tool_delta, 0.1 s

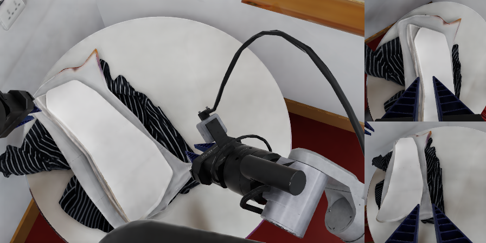R 23 692 187, -57 69 46, 75 21 62, 25. L -355 709 281, 10 90 43, 72 -36 59, 26. Camera 906, 0 94 34, 100 0 0

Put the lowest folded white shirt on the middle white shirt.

R499498499500500500501 L500498500500500500501
